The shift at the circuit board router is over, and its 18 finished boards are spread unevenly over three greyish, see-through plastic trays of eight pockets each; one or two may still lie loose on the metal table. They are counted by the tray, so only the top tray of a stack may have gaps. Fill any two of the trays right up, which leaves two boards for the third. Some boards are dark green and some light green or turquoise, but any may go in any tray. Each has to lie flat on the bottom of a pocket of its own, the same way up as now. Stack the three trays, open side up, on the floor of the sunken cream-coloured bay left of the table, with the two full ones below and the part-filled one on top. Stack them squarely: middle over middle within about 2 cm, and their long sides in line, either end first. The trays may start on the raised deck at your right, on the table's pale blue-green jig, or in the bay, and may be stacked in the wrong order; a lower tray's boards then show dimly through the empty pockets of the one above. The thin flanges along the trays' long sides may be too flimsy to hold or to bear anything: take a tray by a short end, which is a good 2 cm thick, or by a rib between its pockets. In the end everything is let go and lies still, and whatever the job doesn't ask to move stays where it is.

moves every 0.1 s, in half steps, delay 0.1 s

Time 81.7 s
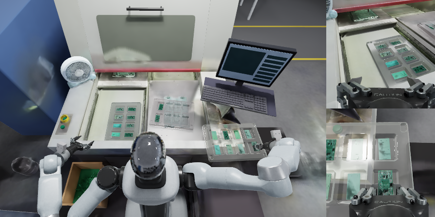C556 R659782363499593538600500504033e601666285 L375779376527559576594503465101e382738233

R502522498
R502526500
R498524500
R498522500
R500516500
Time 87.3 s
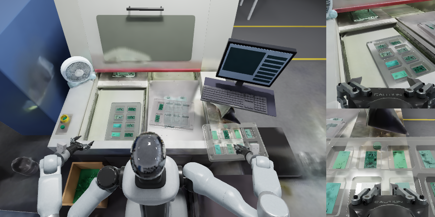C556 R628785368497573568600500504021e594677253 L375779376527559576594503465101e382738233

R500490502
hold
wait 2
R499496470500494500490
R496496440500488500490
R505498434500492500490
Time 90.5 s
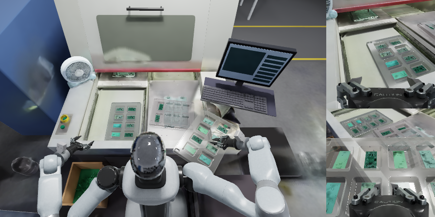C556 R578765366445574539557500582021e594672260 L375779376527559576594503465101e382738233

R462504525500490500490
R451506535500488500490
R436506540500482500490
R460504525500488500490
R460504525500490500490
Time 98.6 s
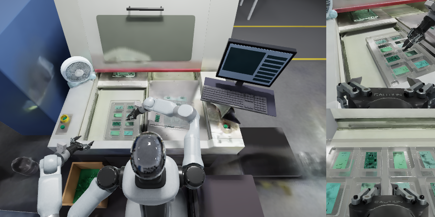C556 R426817436431572500499499600021e544724388 L375779376527559576594503465101e382738233

R500514498
R500512498
R502510500
R500510498
R500512498e504522499
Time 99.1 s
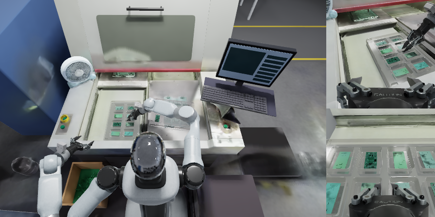C556 R426819436431572500500499600021e545729388 L375779376527559576594503465101e382738233

R500512498e504524499
R502512498
R502512500
R504518499
R504522497
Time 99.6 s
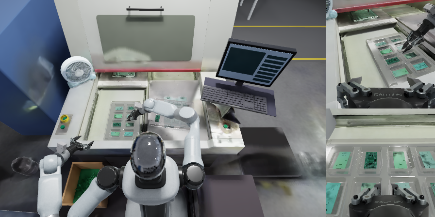C556 R426820436430572500499499600021e546731388 L375779376527559576594503465101e382738233

R500500500500500500490
R500500500
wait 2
R502504500500500500514
R502504500500500500512
R500504498500500500510
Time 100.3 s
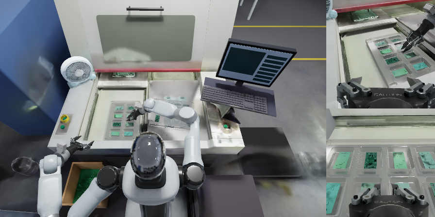C556 R425820437430571500500499600026e546732388 L375779376527559576594503465101e382738233

R502504498
hold
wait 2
R500490500
R500480500
R498472502
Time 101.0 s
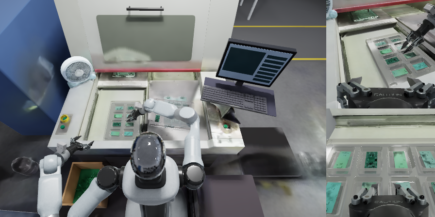C556 R426820436430571500500499600032e546731388 L375779376527559576594503465101e382738233

R498472500
R500468500
R500460500
R498472502
R498488500e504504499
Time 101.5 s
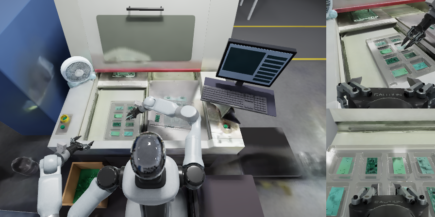C556 R426813437430571501500499600032e548728388 L375779376527559576594503465101e382738233

hold
hold
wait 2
R500496500e500498500
R497488507503504504500e506492499
R494476513503508508500e512484498
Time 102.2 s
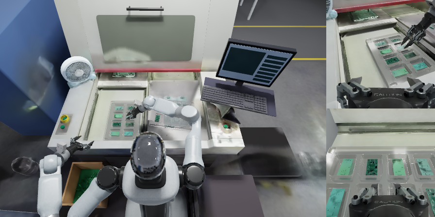C556 R425812437429571501500499600032e549728388 L375779376527559576594503465101e382738233

R497464519506512511500e520476499
R499454527507518515500e526470496
R503448528507522515500e532464495
R511446530507528515500e535460492
R523442537505534517500e539454489
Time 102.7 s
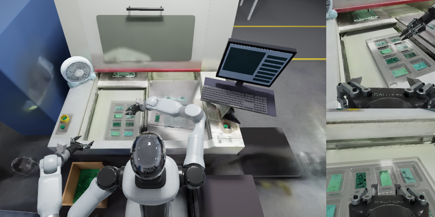C556 R425801444423561517518495598032e555721387 L375779376527559576594503465101e382738233

R539446538501538516500e542452487
R558452541498544514500e544450482
R576458542498548513500e545448478
R598472536495552509500e547448476
R619484528491556506500e546450472
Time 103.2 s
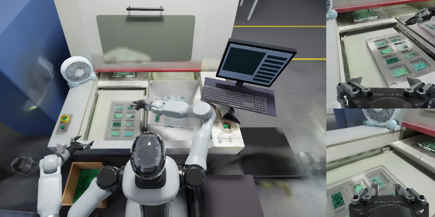C556 R440788457429550549557501582032e565709382 L375779376527559576594503465101e382738233

R635500515487558504500e545452470
R649512503486560500500e543456468
R660526484483560495500e543460466
R660532464481556493500e541462466
R659536448478554492500e537466467
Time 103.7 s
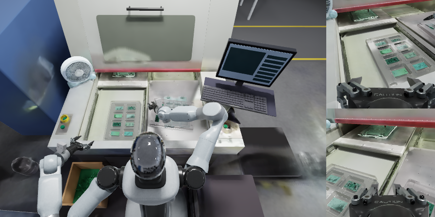C556 R479791460464558573592509538032e577699375 L375779376527559576594503465101e382738233

R653538435478550490500e533470468
R636532428480544487500e529476471
R617528427482538489500e524480475
R590522434484530491500e519484478
R568516448488522492500e514488485
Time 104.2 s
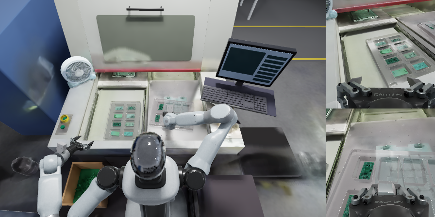C556 R515800444501573568600503495032e584692368 L375779376527559576594503465101e382738233

R537506469493512495500e508492490
R514502487e505496495
hold
hold
hold
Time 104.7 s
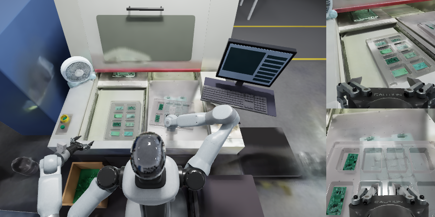C556 R522802438509576564599499487032e586691366 L375779376527559576594503465101e382738233

hold
R498506500
R496512499
R498524498
R500532500e504536513
R502532500e508540513
R500528498
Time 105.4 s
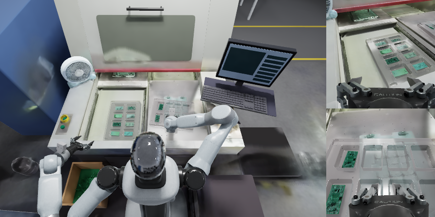C556 R522806438509576564599499487032e586695368 L375779376527559576594503465101e382738233

R498518500
R498512500
R500508500502500500468
R500504500502500500468
R500504498500500500478
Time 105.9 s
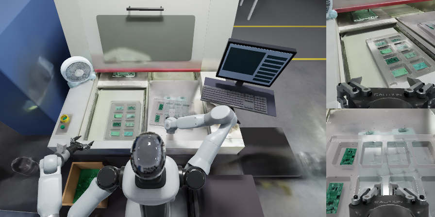C556 R522809438509576565599500487019e586698369 L375779376527559576594503465101e382738233

R500504498500500500484
R500504498500500500484
R500504498500500500484
R500494498
R500484498
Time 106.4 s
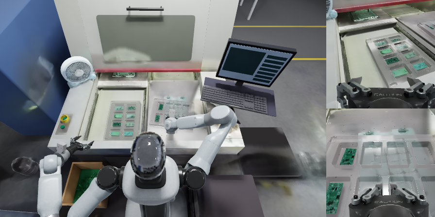C556 R522809438509575565599500487017e586698369 L375779376527559576594503465101e382738233

R500468498496500501490
R499456504494500501490e525496479
R497436509492500501490e534494472
R497426509489502504490
R498444513495502505490
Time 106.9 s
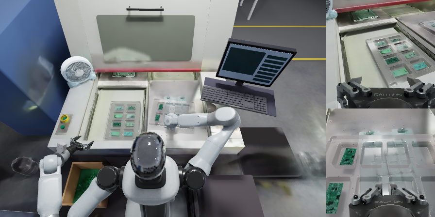C556 R522802436509581558599498487017e590696366 L375779376527559576594503465101e382738233

R500472514
R503496504
R501496504
R501496504
R501496504
R501496504
R500496502
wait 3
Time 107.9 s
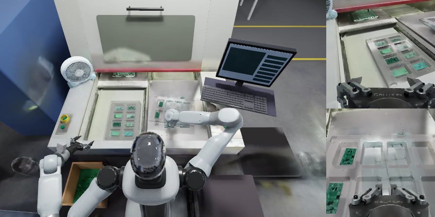C556 R522796437508581557599500487017e592694363 L375779376527559576594503465101e382738233

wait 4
R495500505502498500490e496500503
R481496520504494501490e493502505
R462492537509486505490e488504512
R444486552513480506490e482506515
R427484561516476507490e477508522
R410480568518470509490e470512528
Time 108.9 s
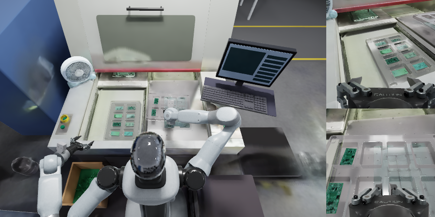C556 R512793446498577564600505498017e589695366 L375779376527559576594503465101e382738233

R397476571520466509490e467514530
R384474567519462507490e463516533
R372474559519456507490e459518534
R368476547519452507490e457522532
R368484533517450503490e455524532
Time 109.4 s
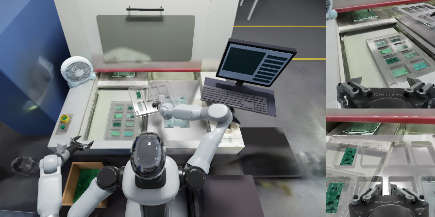C556 R481785462466562570593509536017e580699373 L375779376527559576594503465101e382738233

R367492517514450502490e451528533
R372500502512448500490e449530531
R380512486510448496490e448532529
R392522476509450492490e448534527
R405532466507450491490e448534525
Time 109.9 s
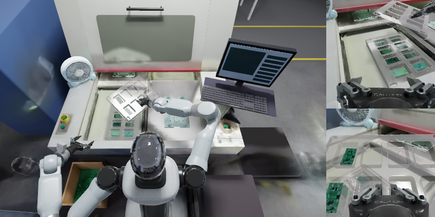C556 R447784461435555553564502577017e568705381 L375779376527559576594503465101e382738233

R422542461502452489490e447534523
R438550458500456486490e449536521
R450554456497460484490e450536517
R462554456495464485490e454534514
R475554460495468485490e457532511
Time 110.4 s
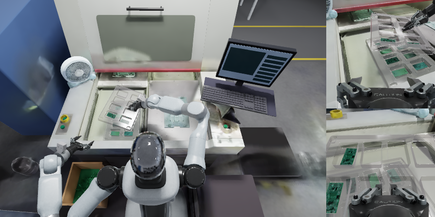C556 R429795448426563522526496597017e556713386 L375779376527559576594503465101e382738233

R486552464495472485490e461530509
R492548467495478485490e465526506
R495540472494482487490e470522505
R498532476494486491490e476518504
R500524486497490492490e484514503
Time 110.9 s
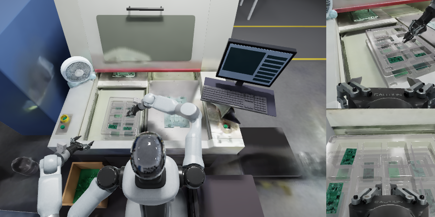C556 R426807438432573503503499600017e547719388 L375779376527559576594503465101e382738233

R500516490497494494490e490510502
R497508494e496504501
R500504498
R500504498
R500504498
R500504498
R500504498
R500504498
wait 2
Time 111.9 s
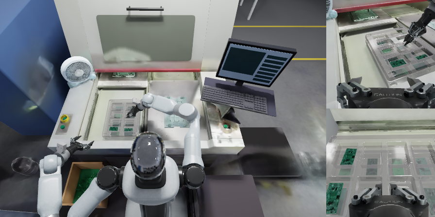C556 R427809437434575499499500600017e545721388 L375779376527559576594503465101e382738233

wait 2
R500506500
R502512500500502502490
R502510500
R504512499
R502512502e506524501
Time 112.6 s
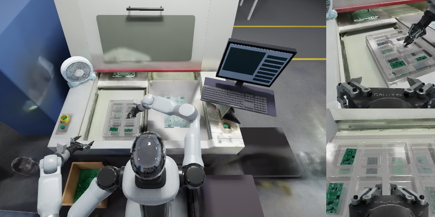C556 R427811436433575500500500600017e545723388 L375779376527559576594503465101e382738233

R502510502e508526501
R500508500
R500508502
R503508504
R503506504
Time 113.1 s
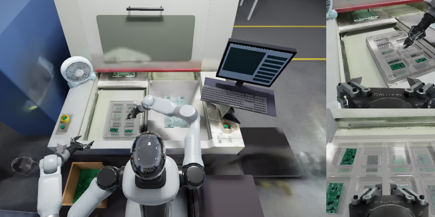C556 R427814436433575500500500600017e546727388 L375779376527559576594503465101e382738233

R500506502
R500508500e504520499
R500508502e504522499
R500506502
R503506504
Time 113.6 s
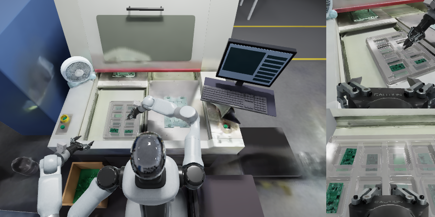C556 R426816436433575500500500600017e546729388 L375779376527559576594503465101e382738233

R504508501
R500500500
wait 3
R502502500500500500514
R502502500500500500512
R500502500500500500510
hold
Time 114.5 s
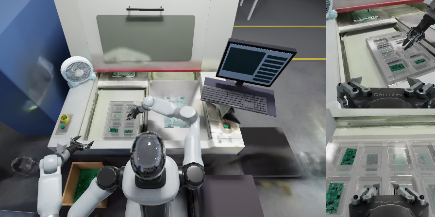C556 R426816436433574500500500600026e546730388 L375779376527559576594503465101e382738233

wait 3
R500490502
R500478500
R500466500
R498460500
R510438500500500500540
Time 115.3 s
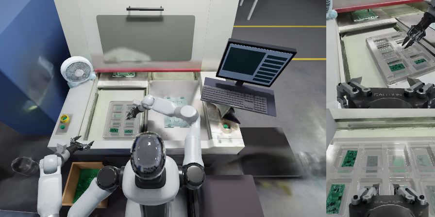C556 R427812436433575500500500600027e548727388 L375779376527559576594503465101e382738233

R522416500500500502540
R529416503502500502540
R532434498500498500528
R532442496500498500516
R533440502500500502507
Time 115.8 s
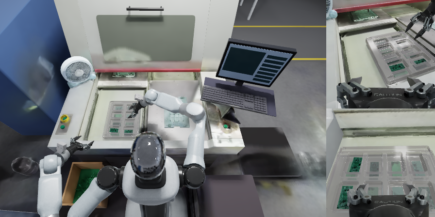C556 R433796436434575500500500600081e554719387 L375779376527559576594503465101e382738233

R518462499
R504486499
R497498494
R497498496
R497498496
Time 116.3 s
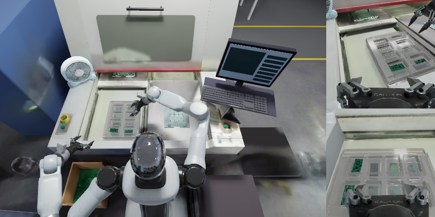C556 R437790437433574500500500600085e558715386 L375779376527559576594503465101e382738233

R497498496
hold
hold
hold
hold
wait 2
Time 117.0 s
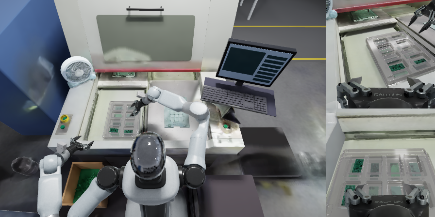C556 R436790437433574500500500600085e558715386 L375779376527559576594503465101e382738233

hold
hold
hold
hold
hold
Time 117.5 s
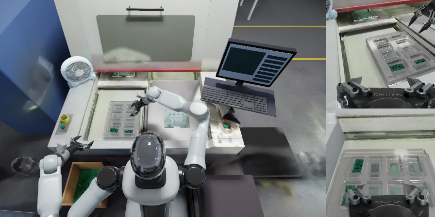C556 R436790436433574500500500600085e558715386 L375779376527559576594503465101e382738233

hold
hold
hold
hold
hold
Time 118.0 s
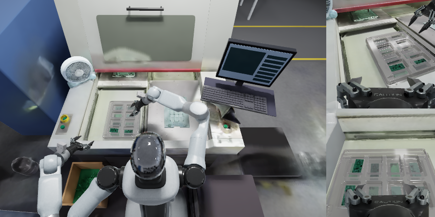C556 R436790436433574500500500600085e558715386 L375779376527559576594503465101e382738233

done
